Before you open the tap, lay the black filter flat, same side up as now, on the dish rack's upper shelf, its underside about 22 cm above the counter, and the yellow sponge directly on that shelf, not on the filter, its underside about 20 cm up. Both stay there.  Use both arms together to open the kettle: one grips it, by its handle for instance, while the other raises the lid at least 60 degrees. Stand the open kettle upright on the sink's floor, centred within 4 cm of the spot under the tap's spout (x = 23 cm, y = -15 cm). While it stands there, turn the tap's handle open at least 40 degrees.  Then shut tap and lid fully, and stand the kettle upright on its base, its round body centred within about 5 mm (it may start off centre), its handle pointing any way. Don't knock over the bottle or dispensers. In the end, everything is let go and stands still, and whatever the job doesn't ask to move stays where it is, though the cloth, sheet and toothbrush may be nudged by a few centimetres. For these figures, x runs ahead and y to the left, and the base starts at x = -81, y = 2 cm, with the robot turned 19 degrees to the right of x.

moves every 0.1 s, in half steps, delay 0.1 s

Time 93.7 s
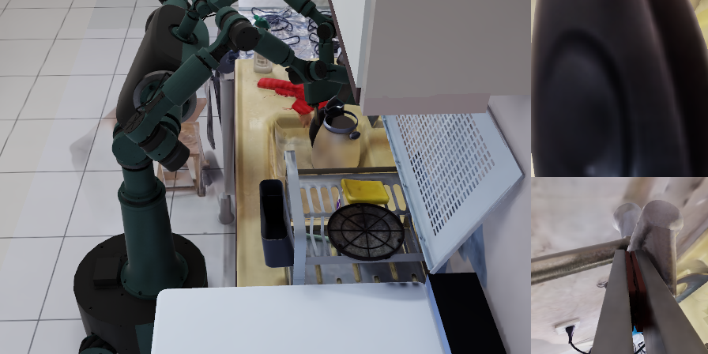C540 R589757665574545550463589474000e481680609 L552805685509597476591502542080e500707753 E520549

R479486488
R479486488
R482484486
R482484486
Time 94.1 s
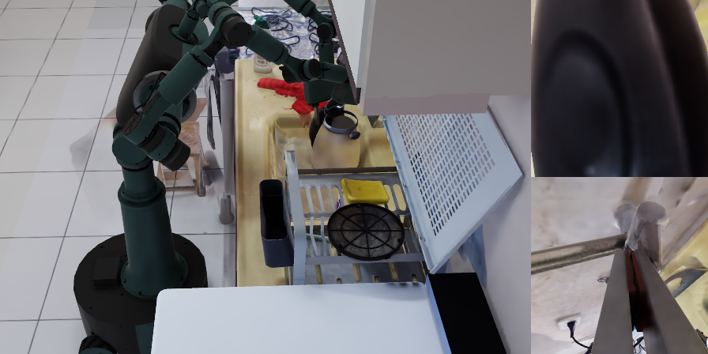C540 R585754662574546550462589474000e477677607 L552805685509597476591502542080e500707753 E520549

R488492491
R494508500
R493522502
R491528501
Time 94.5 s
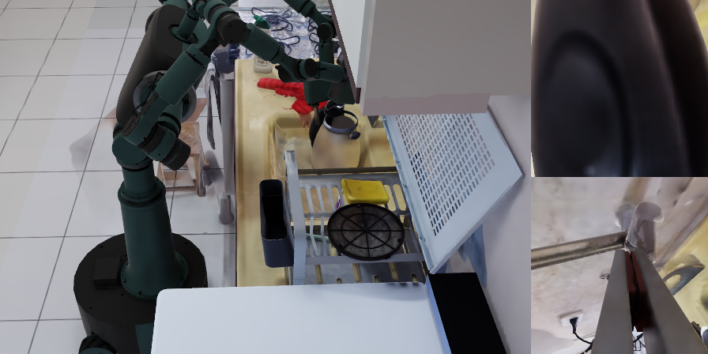C540 R582753661574545550463589475000e475676607 L552805685509597476591502542080e500707753 E520549

R491528501e492516531
R492526503e491516533
R492526503
R490528503
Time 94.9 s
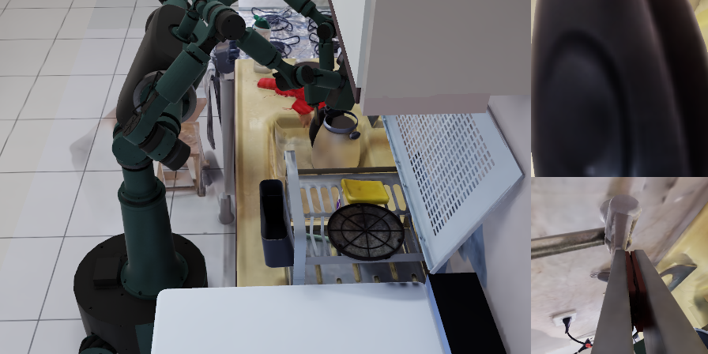C540 R581759662574545550463589474000e474678613 L552805685509597476591502542080e500707753 E520549

R493522502
R508504501
R521490502
R525486501e508502495
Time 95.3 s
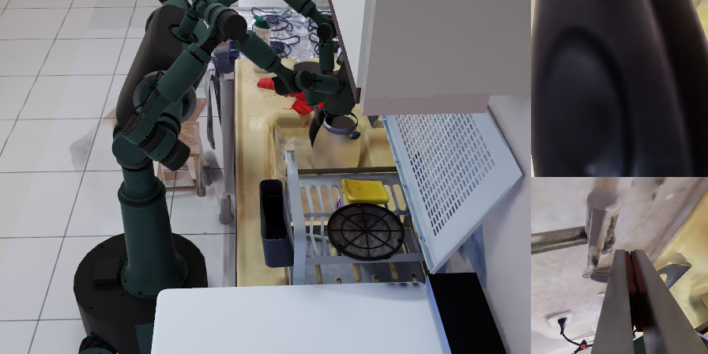C540 R581762662574545550463589474000e475680615 L552805685509597476591502542080e500707753 E520549

R523486500e510504495
R514492501
R514492501
R519490501
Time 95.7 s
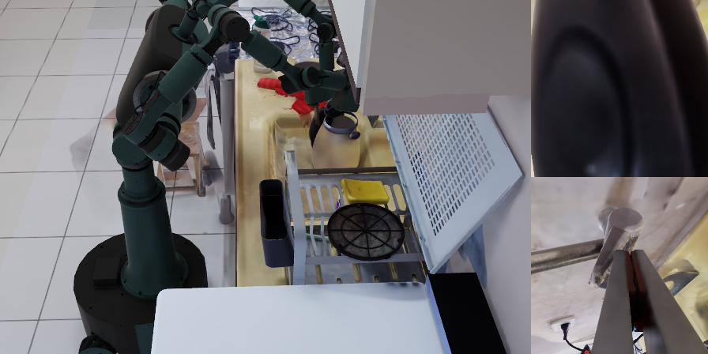C540 R585759661574545550463589474000e477681613 L552805685509597476591502542080e500707753 E520549

R521490502
R519492501
R516492502
R515494501
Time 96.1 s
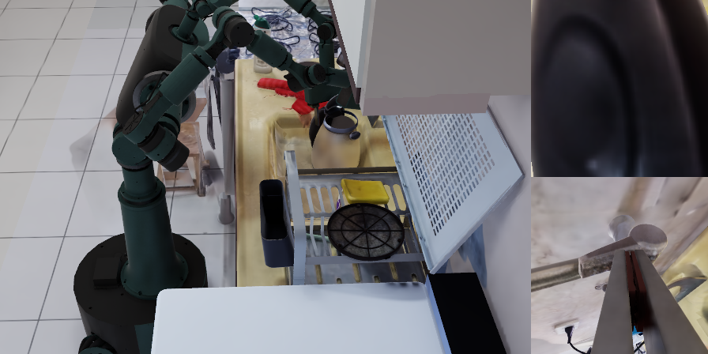C540 R589757661574545550463589474000e480681610 L553805684509597476591502541080e500707752 E520549

R513496501
R513494501
R507496503
R505498504
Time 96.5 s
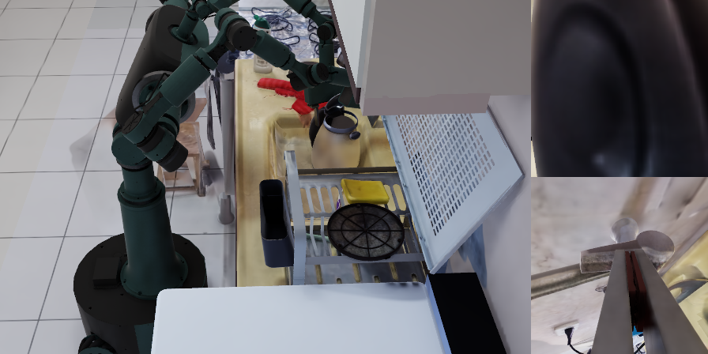C540 R590757661574546550463589473000e481681608 L552805684509597476591502541080e500707752 E520549

R503500503
R497490497
R490480492 B502500506
R488476491 B502500507
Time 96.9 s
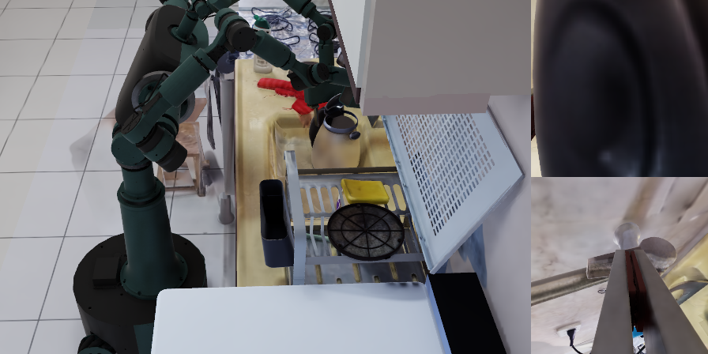C540 R591755660574545550463589474000e481680607 L552805683509597476591502541080e500707752 E520549

R488480491
R493490497
hold
hold
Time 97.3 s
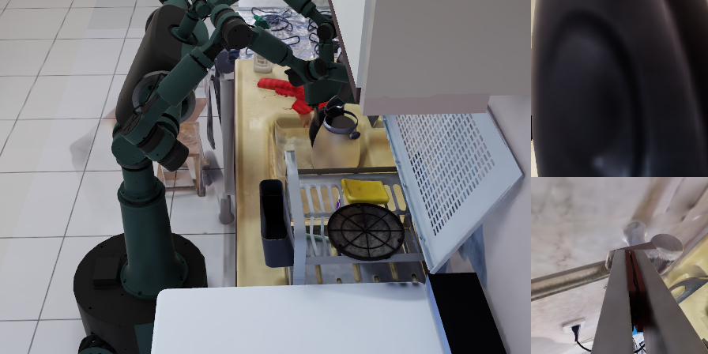C540 R589752659574545550463589474000e479677605 L552805684509597476591502541080e500707752 E520549

hold
R496508505500498500500e501502503
R479524516500490500500e510504497
R460542527503480499500e521506489
R443554538508474497500e530512484
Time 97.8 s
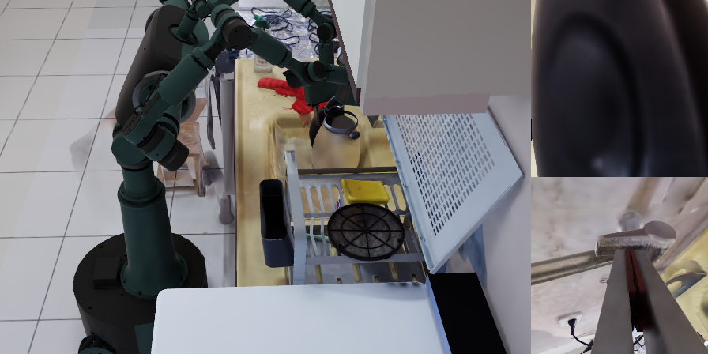C540 R587753660573545552464589473000e479677605 L552805684509597476591502541080e500707752 E520549

R434552537510474495500e536514478
R432544532509476493500e537514476
R436530527511480489500e535516477
R445518520512486490500e531516480
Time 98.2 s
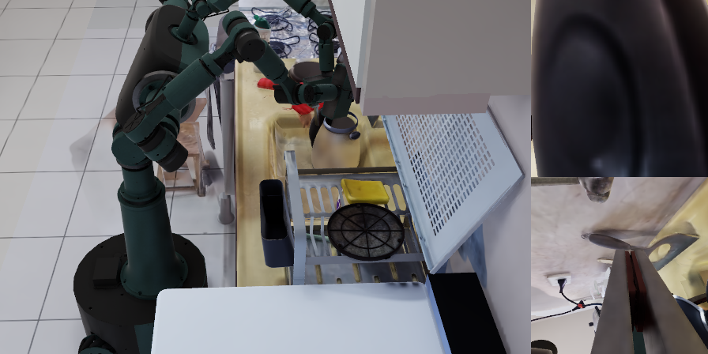C540 R573764668562538568474592472000e486680600 L552805684509597476591502541080e500707752 E520549

R459510512510492491500e524512483
R474506505507496494500e515508489
R490502503e506504496
hold
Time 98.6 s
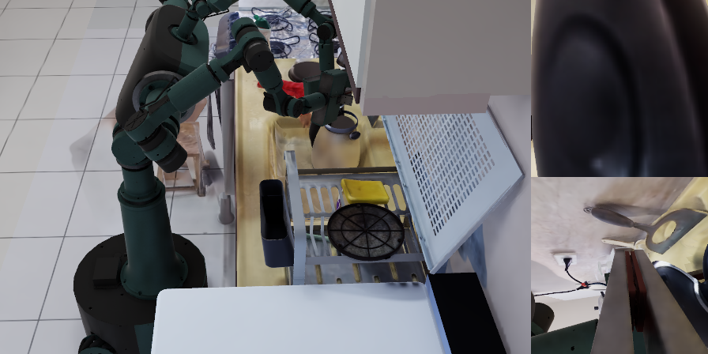C540 R564767671559529575483596477000e491683597 L552805684509597476591502541080e500707752 E520549

hold
hold
hold
R496502511 L501502503502500501490
R491502522 L501500503502500501490
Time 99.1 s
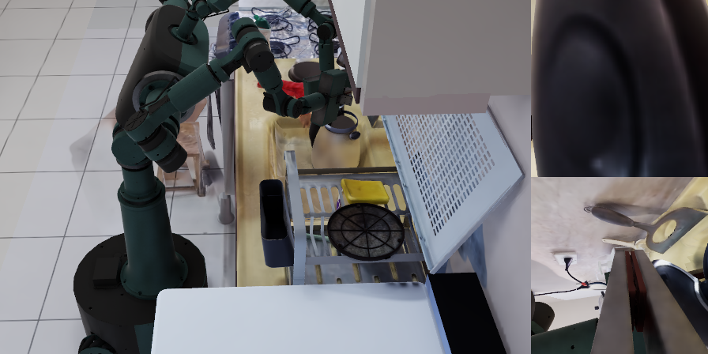C540 R564767671559529575483596477000e491683597 L552805684509597476591502541077e500707752 E520549

R490502526 L499500504
R490502526 L500502504
R489502528 L500500504
R489502528
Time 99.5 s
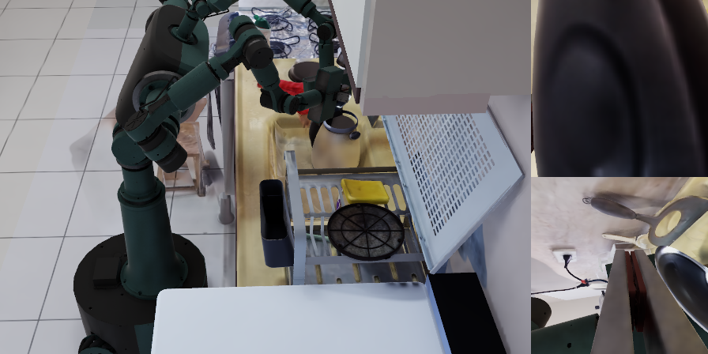C540 R562767676559529575482596477000e490683601 L552805685508597477591502541071e500707752 E520549

R494502515
R499512504 L501502503500500500460
R500524500 L501502503500500500460
R500518500 L500500500500500500460
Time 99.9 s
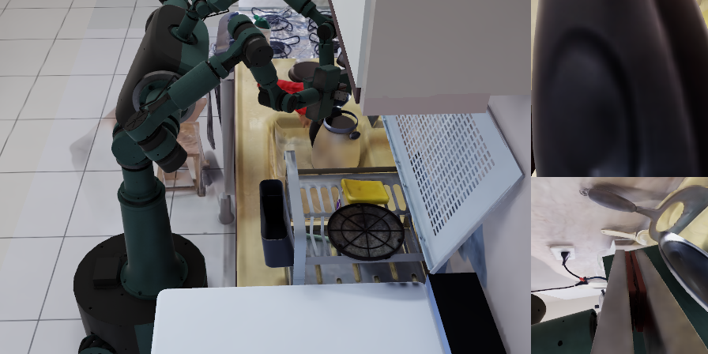C540 R560769679559529575482596477000e490684604 L552805685508597476591502542060e500707753 E520549

R504510491 L500500500500500500460
R510510480 L501500503500500500460
R512512479e510506495
R510514478e508508495
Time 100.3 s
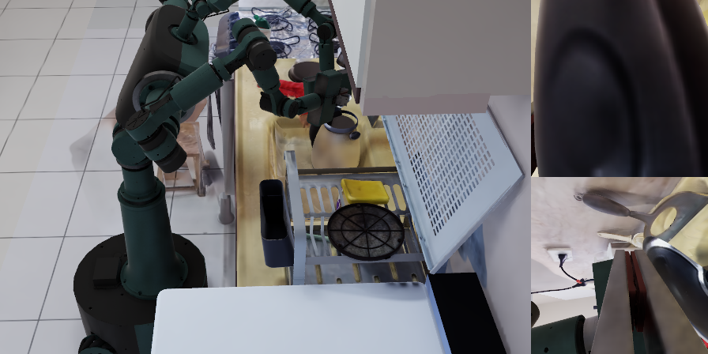C540 R562771677559528575483596477000e492686603 L552805685508597476591502542059e500707753 E520549

R506510485
R507512488
R508516484
R509518482
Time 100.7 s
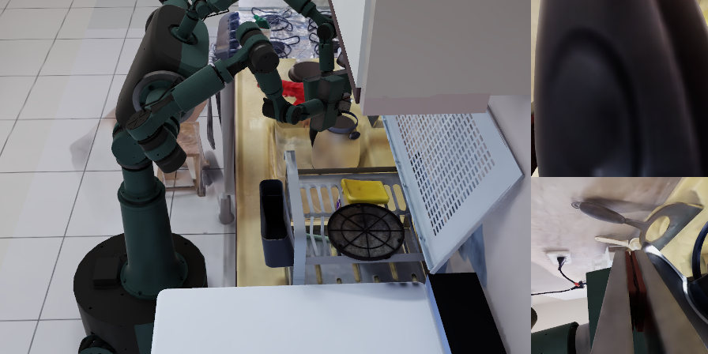C540 R564774673559528575483596477000e494688602 L552805685508597476591502541059e500707753 E520549

R509518482
R504512489
R504514491
R506522490
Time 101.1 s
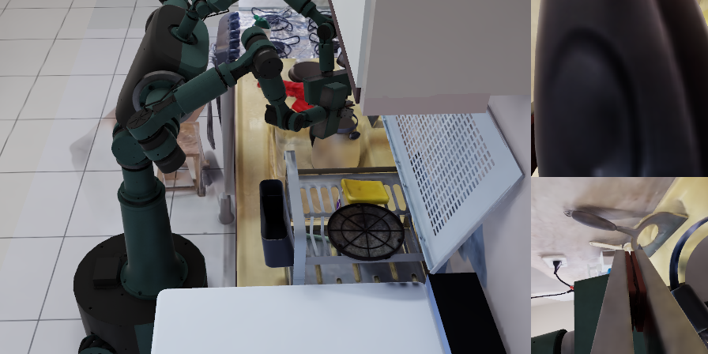C540 R565778670559529575483596477000e497691600 L552805685508597476591502541059e500707753 E520549

R506524490
R504524489
R503518493
R501520496
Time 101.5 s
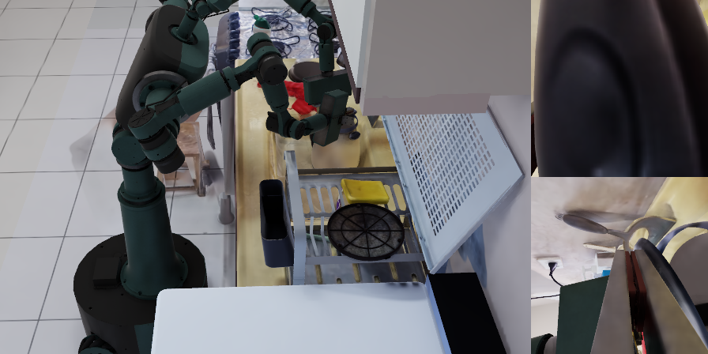C540 R566783668559529575482596477000e500694600 L552805685508597476591502541059e500707753 E520549

R501524498
R501528498
R500528500
R500524500
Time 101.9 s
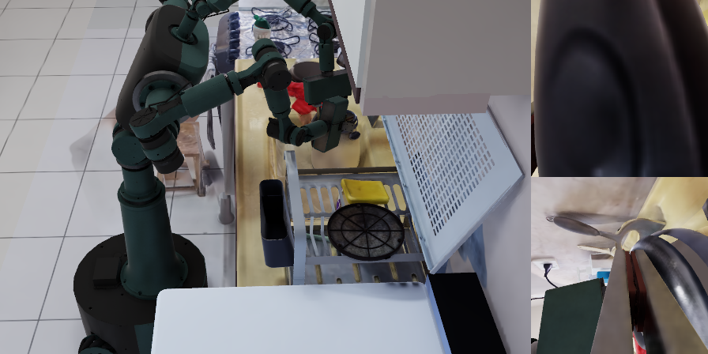C540 R566787667559529575482596477000e503698600 L552805685508597476591502541059e500707753 E520549

R497506490
R495492481
R494488476
R494486476
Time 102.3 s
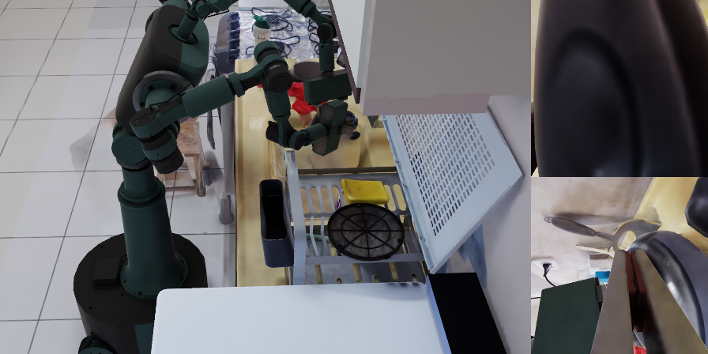C540 R565789664559529575482596477000e504699599 L552805685509597476591502541059e500707753 E520549

R495484479
R495484479
R496484477
R495486479
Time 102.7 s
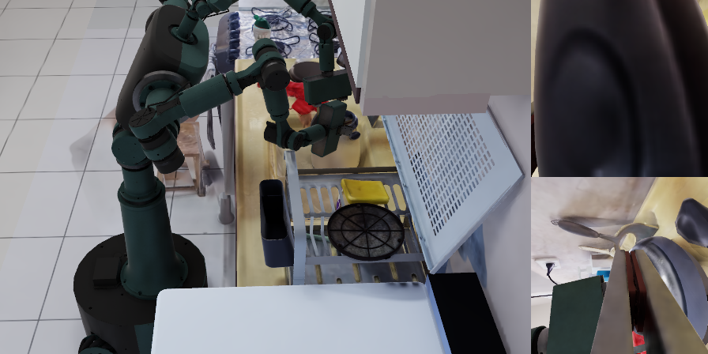C540 R564786659559529575483596477000e503695596 L552805685509597476591502541059e500707753 E520549

R498492489
R500490489 L498490499
R499482485 L498478499499500497490
R500478483 L498474499497500497490
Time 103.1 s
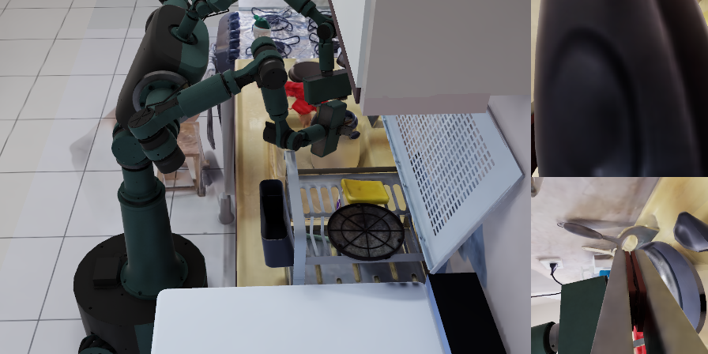C540 R564783657559529575483596477000e502693593 L552805685509597477591502541059e500707753 E520549

R498478482 L500472500
R498478482 L500472500497500497490
R500480483 L499472497
R500478483 L501470498497500497490
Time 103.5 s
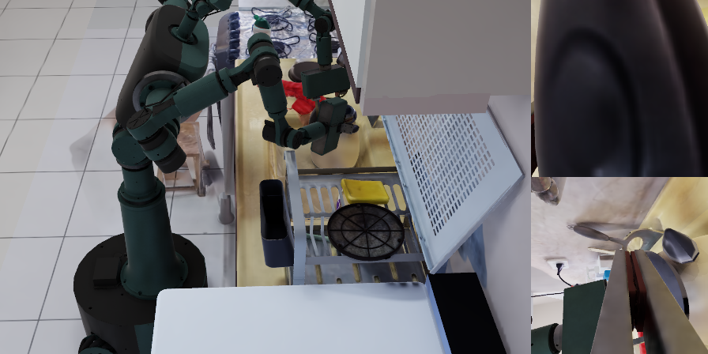C540 R563778652559529575483596477000e499688590 L551799686510596476591501541059e498703755 E520549

R498480484 L500474500495500496490
R499490491 L500484500
L500494500
hold
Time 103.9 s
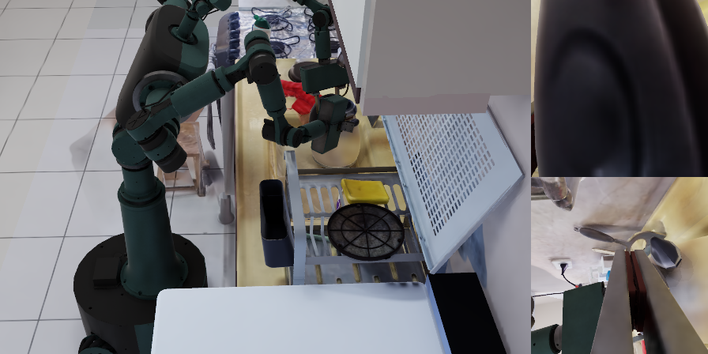C540 R563775650559529575483596477000e498686587 L551795686512596474591500541059e497700757 E520549

hold
hold
L503508497501500503490
L505518498502500505490
L503520497502500505490
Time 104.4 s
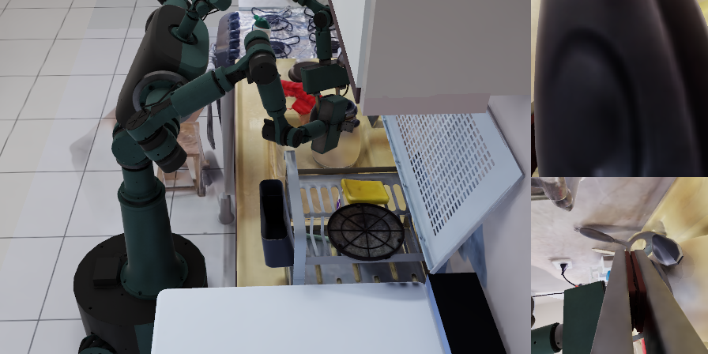C540 R563775650559529575483596477000e498686587 L551795686511596474591501542059e497701757 E520549

L503516497
L503516499500500504490
L503514499502500505490
L501512498
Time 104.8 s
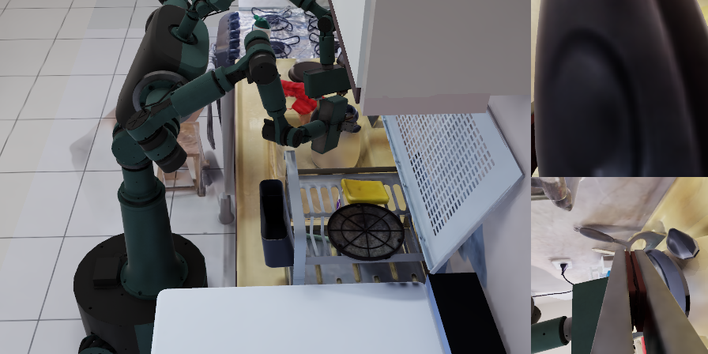C540 R563775650559529575483596477000e498686587 L552800685507597475591504542059e499705754 E520549

L501512498501502503490
L503510499
L503510499501500503490
L503508499
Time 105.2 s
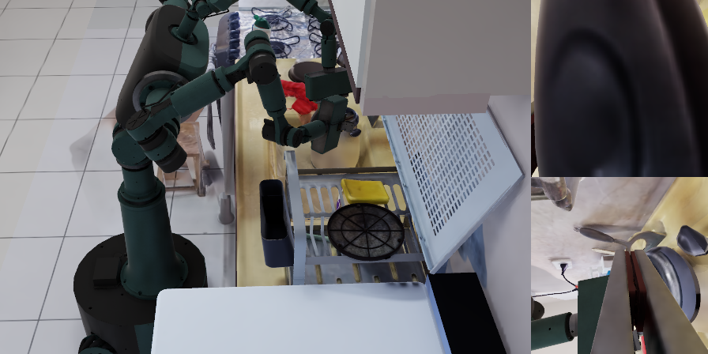C540 R563775650559529575483596477000e498686587 L552802685505597476591505542059e500707753 E520549

L501504498
L498504499
L499506502
L499506502
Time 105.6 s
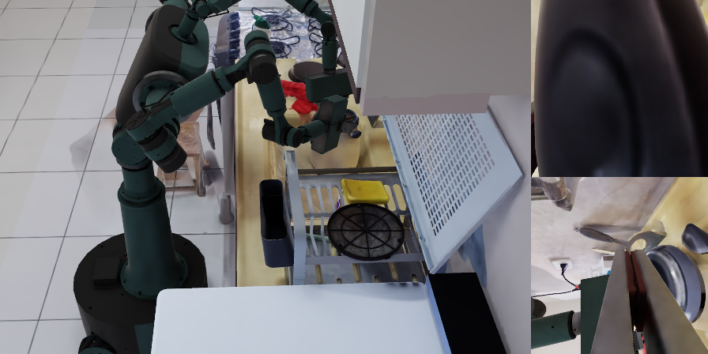C540 R563775650559529575483596477000e498686587 L552803685505597477591505542059e501708752 E520549

L500506500
L500504500
L499504502
L499506502
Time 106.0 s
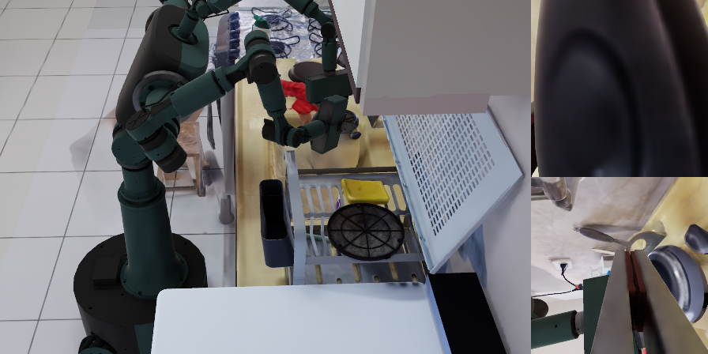C540 R563775650559529575483596477000e498686587 L552804685505597476591505542059e501709752 E520549

L502504501
L500504500
L499506502
L499504502
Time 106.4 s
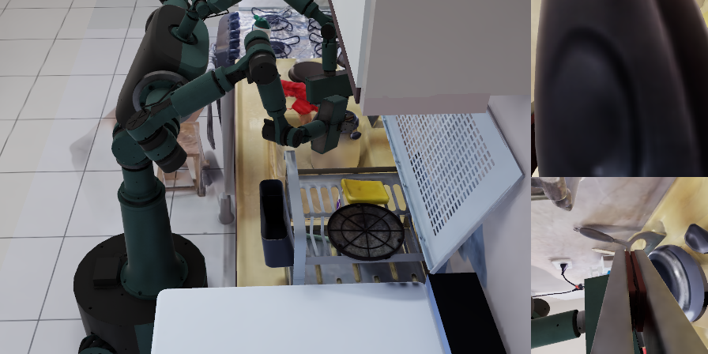C540 R563775650559529575483596477000e498686587 L553805685505597476591505541059e501709752 E520549

L499502502499500502514
L500502500499500502511
L498502499500500500506
hold
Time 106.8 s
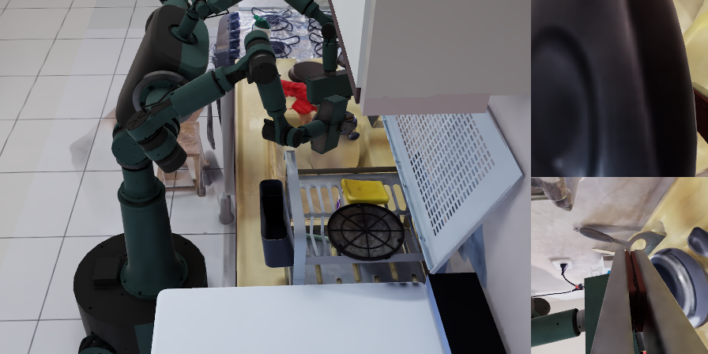C540 R563775650559529575483596477000e498686587 L553805685505597476591506542071e501709752 E520549

hold
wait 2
L499500502501500498500
L499500504501500496500
L497500503502500494500
